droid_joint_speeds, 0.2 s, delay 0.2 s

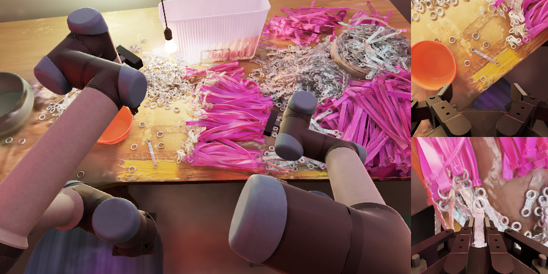R joints -204 -114 152 -128 -90 -89, 274 -258 86, 1 -1 -100, 91 -42 1, 13. L joints -205 -116 116 -90 -90 18, 331 272 315, -1 0 -100, -67 -74 1, 85. Camera -172 20 942, 51 0 -86, -3 -100 -2

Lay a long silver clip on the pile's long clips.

[-0.01, -0.01, 0.01, 0.00, 0.00, -0.01, 1.00, 0.00, 0.00, 0.00, 0.00, 0.00, 0.00, 0.00]
